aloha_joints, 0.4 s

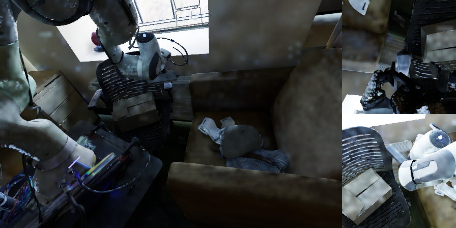R joints -50 42 35 -129 -42 177 -19, 585 -28 294, 33 23 -91, -56 83 0, 86. Camera 24 -560 797, 51 50 -70, 52 -83 -21
[-0.878, 0.729, 0.614, -2.256, -0.740, 3.092, -0.332, 0.97]

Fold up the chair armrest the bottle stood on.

[-0.826, 0.919, 0.570, -2.092, -0.783, 3.101, -0.399, 0.98]
